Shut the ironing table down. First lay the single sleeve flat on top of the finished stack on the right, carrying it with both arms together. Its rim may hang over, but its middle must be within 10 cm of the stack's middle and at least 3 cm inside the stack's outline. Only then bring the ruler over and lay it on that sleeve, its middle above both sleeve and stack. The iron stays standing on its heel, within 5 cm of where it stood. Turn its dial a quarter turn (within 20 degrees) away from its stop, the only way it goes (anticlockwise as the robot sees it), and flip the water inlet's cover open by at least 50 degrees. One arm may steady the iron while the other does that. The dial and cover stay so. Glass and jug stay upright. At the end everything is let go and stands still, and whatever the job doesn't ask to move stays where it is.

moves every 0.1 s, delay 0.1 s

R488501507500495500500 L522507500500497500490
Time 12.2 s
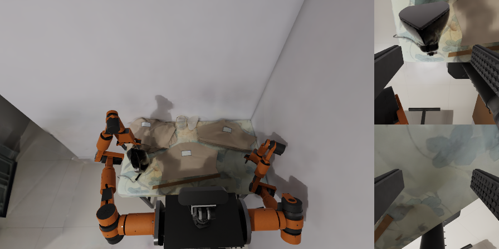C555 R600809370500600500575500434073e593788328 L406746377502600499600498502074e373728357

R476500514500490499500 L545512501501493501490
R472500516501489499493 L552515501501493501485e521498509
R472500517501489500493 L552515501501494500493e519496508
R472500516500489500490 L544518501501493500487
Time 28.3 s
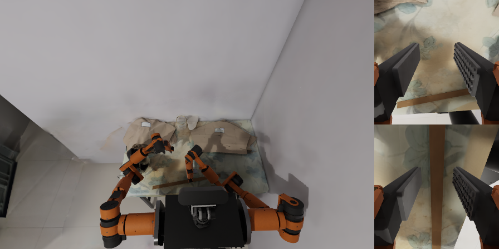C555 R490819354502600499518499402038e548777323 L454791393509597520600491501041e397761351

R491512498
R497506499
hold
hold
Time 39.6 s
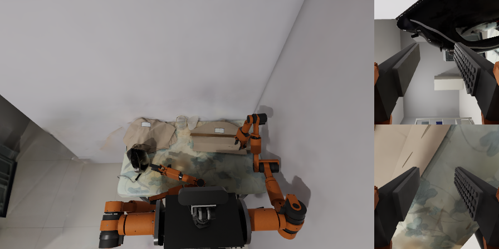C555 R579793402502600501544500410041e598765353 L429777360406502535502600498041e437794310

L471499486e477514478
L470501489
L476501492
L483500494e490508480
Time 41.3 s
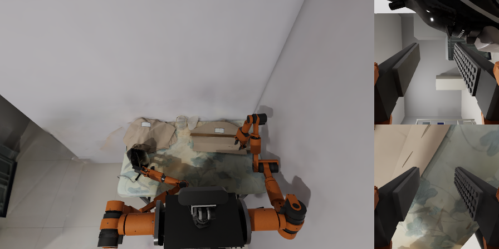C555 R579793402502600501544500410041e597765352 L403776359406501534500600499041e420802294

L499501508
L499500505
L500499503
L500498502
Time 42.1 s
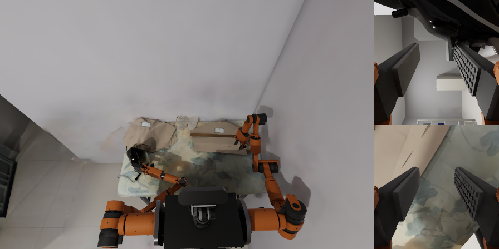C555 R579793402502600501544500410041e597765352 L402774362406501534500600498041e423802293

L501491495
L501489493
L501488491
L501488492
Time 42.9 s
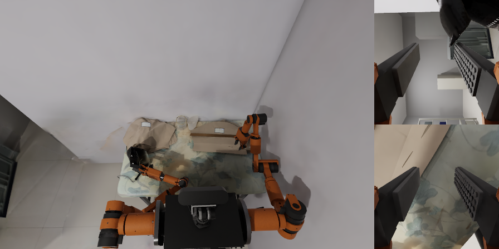C555 R579793402502600501544500410041e597766352 L403764357406501534500600498041e426802294

L500485499e510498501
L500485500
L500485502
L500485504
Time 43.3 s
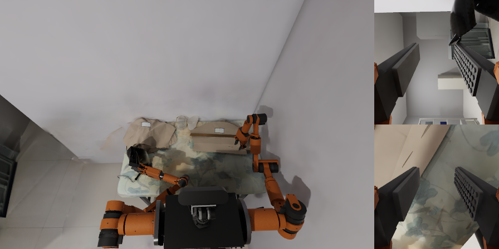C555 R579793402502600501544500410041e597766352 L403758356406501534500600498041e429801295

L500485505
L500492500
L501499494
L502501484
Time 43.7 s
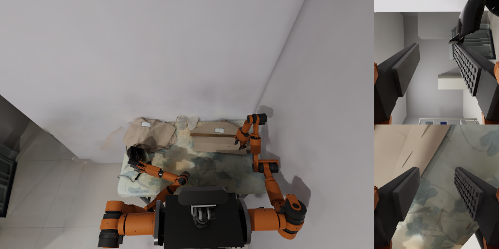C555 R579793402502600501544500410041e597766352 L403753357406500534500600499041e431800298

L503500476
L502500486
L500501497
hold
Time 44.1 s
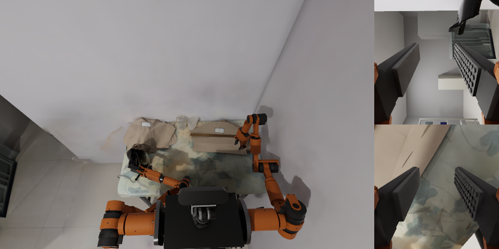C555 R579793402502600501544500410041e597766352 L404753351406500535500600499041e431801293

hold
L508514500506505498500
L516528500513509497500
L519532499514510498500
L519532499513511498500e486507461
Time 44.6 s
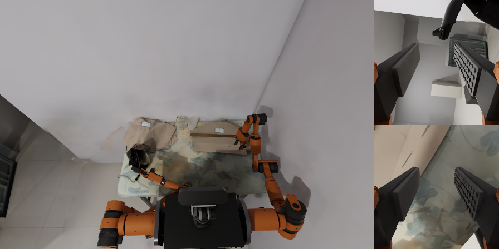C555 R579793402502600501544500410041e597766352 L408761351409498542504599514041e426803289

L517531499513511497500e488506457
L516532498513511498500
L513529499513511498500
L510526499512510497500e484501472
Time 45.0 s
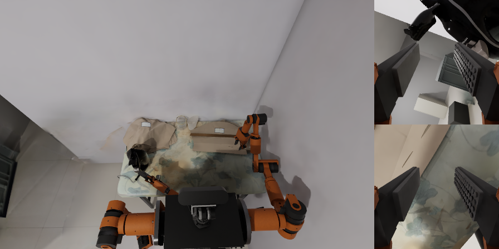C555 R579793402502600501544500410041e597766352 L416774351417490556512593535041e419805275

L505523499511511493500e487500466
L501521499508512490500
L498518499507511489507
L495515500507511489507e476497472
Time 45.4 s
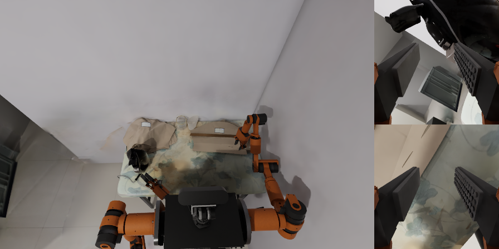C555 R579793402502600501544500410041e597766352 L417784350427489567530584546042e411805264

L493514500508512489508e474495467
L493515498508512489505
L494514499507512489506
L494514500507511489500e469491479
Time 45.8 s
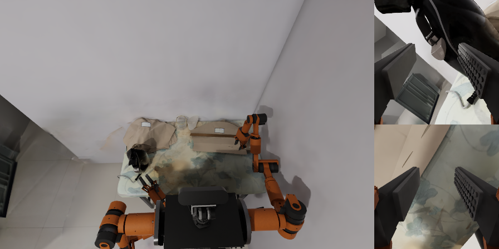C555 R579793402502600501544500410041e597766352 L415790350438491578552569549050e399803255

L493514500508511489506e471489476
L493514499508512489505
L493514499508512490507
L493513500508512490505e470486487
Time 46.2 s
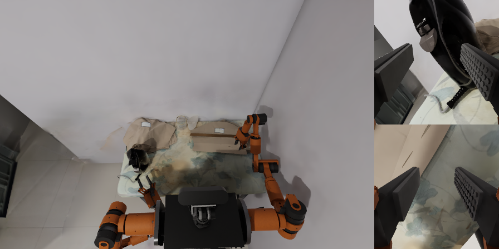C555 R579793402502600501544500410041e597766352 L412796350451490587572551546056e384798249

L494513500508512489506e474485484
L494514498507511489500
L493513500508511490506
L493513500508512490505e478487497
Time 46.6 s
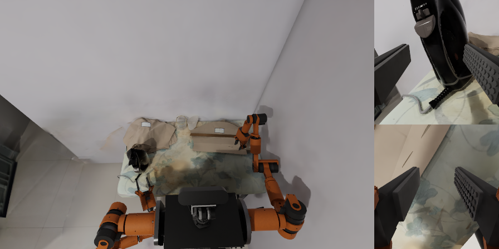C555 R579793402502600501544500410041e597766352 L409802350465486593588531537062e372793246

L494513500508512490507e482488493
L494514499508511490505
L494512502508511489507
L494510504508512489505
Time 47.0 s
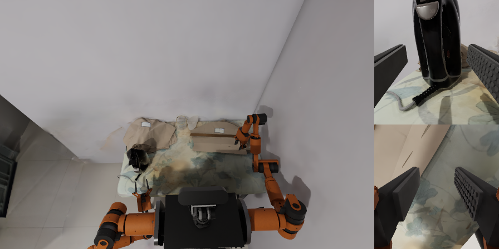C555 R579793402502600501544500410041e597766352 L407808351480478595597510523068e363788247

L494508511505507494500e495498507
L495506518502503499500e502502504
L496505523
L496503527
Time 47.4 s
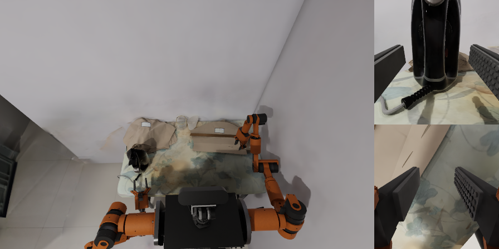C555 R579793402502600501544500410041e597766352 L405811356487473595599501514071e360788251

L496502529
L496502529
L498499522
L499496516
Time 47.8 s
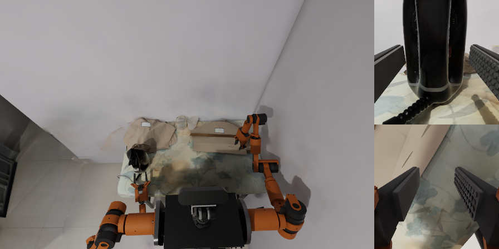C555 R579793402502600501544500410041e597766352 L403812368487472595599501514071e360789258

L499498508
hold
hold
hold
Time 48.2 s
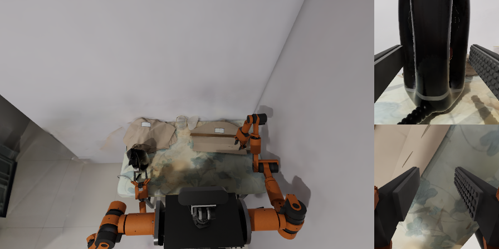C555 R579793402502600501544500410041e597766352 L402811371487472595599501514071e360789260

L497499507
L495499514500499500500
L495498517
L495498517
L497498513
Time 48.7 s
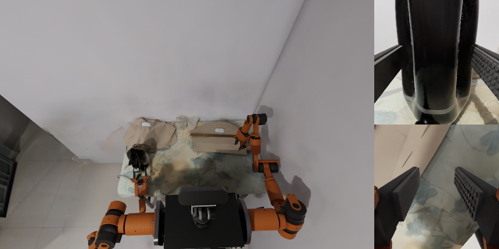C555 R579793402502600501544500410041e597766352 L400811377486472595599501515071e360789262

L499497510
L499498508
L499499506
L496499503
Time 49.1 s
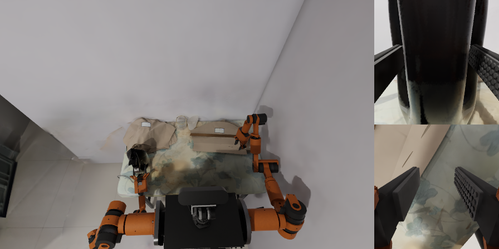C555 R579793402502600501544500410041e597766352 L400810381486472595599501515071e360789265

L493499500
L492500499
L492501499
L498497498
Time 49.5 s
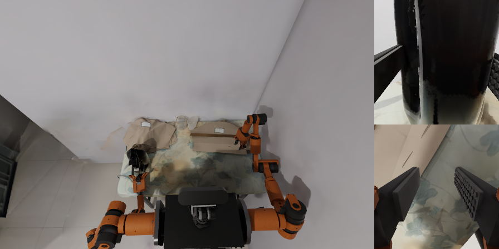C555 R579793402502600501544500410041e597766352 L397810381486472595599501514071e358788265

L503493498
L504492498e497498503
L503492498e497498503
L502492499
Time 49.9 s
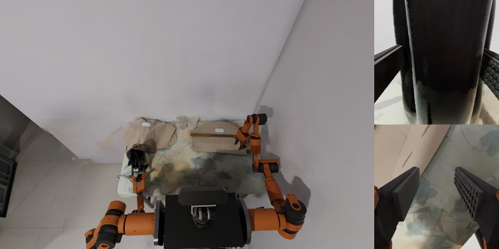C555 R579793402502600501544500410041e597766352 L398808380486473595599502514071e357787265

L501492498
L500493498
L500493498
L500492498
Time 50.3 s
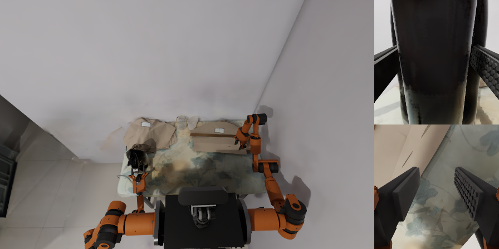C555 R579793402502600501544500410041e597766352 L399804380487473595599501514071e355787265

L499492498
L499493498
L499492498
L500492497
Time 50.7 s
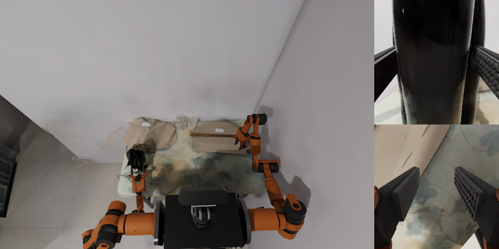C555 R579793402502600501544500410041e597766352 L399801379487473595599501514071e354785264

L500493497
L498493498
L498493498
L497493497
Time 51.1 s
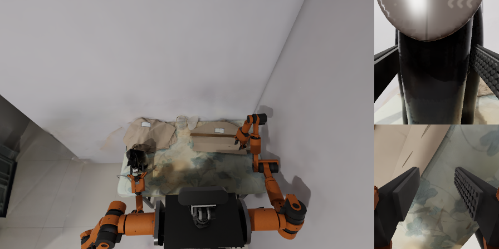C555 R579793402502600501544500410041e597766352 L399797378487472595599501514071e352784263

L496492497
L501496498
L507500499
L505500500
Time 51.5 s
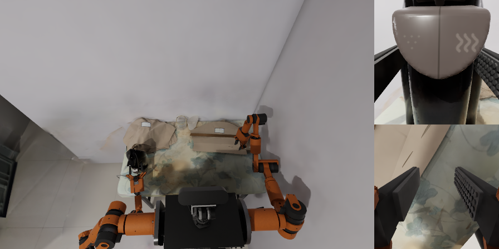C555 R579793402502600501544500410041e597766352 L398795377486472595599501515071e351783263

hold
hold
hold
L501502494
L502503488
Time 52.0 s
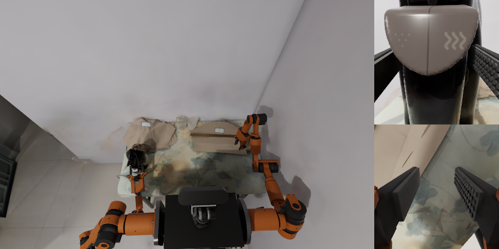C555 R579793402502600501544500410041e597766352 L399795377486472595599501515071e352784262

L503507483
L504511479
L505512476
L505512475
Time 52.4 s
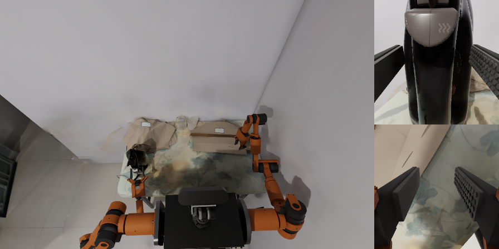C555 R579793402502600501544500410041e597766352 L400798369486472595599501515071e353784258

L505513475
L505513475
L504509481
L502504487
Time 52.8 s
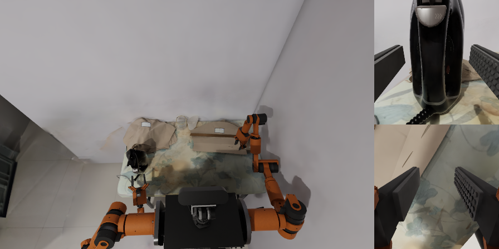C555 R579793402502600501544500410041e597766352 L403803359486472595599501515071e356785253

L501502493e504500490
L500501498e503500493
hold
hold
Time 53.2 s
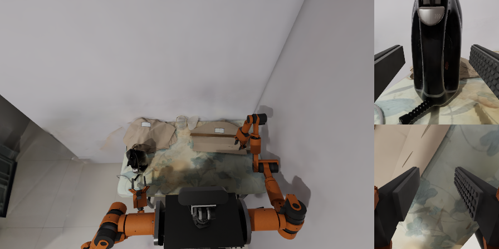C555 R579793402502600501544500410041e597766352 L403804356486472595599501515071e357785250

hold
hold
hold
hold
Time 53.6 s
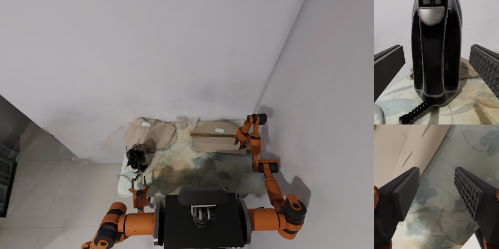C555 R579793402502600501544500410041e597766352 L403804356486472595599501515071e357785250

hold
hold
hold
hold
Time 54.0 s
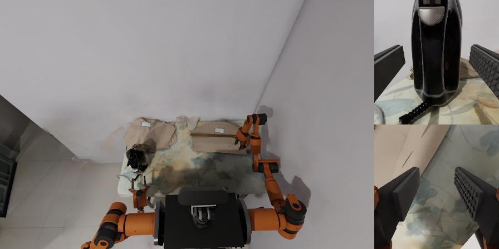C555 R579793402502600501544500410041e597766352 L403804356486472595599501515071e357785250

hold
hold
hold
hold
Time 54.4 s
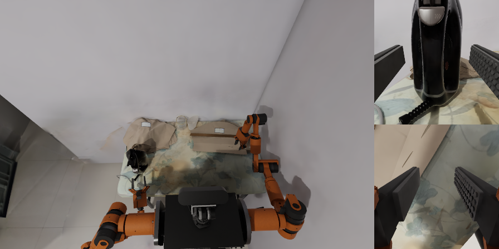C555 R579793402502600501544500410041e597766352 L403804356486472595599501515071e357785250

done
